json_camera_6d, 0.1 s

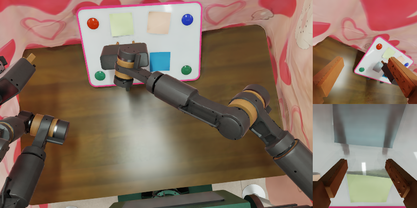R -105 -204 1020, -7 -51 86, -100 8 -3, 45. L -351 -109 791, 11 -63 77, 82 -38 -43, 53. Camera 1132, 0 -17 -98
{"right": {"position": [-0.105, -0.204, 1.020], "rotation": [0.056, 0.855, 0.516, -0.996, 0.082, -0.029], "gripper": 0.045}, "left": {"position": [-0.351, -0.109, 0.791], "rotation": [-0.567, -0.678, -0.468, 0.816, -0.385, -0.431], "gripper": 0.053}}

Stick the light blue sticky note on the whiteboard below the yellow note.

{"right": {"position": [-0.105, -0.206, 1.022], "rotation": [0.056, 0.854, 0.517, -0.996, 0.084, -0.030], "gripper": 0.044}, "left": {"position": [-0.351, -0.109, 0.791], "rotation": [-0.566, -0.678, -0.468, 0.817, -0.385, -0.430], "gripper": 0.052}}
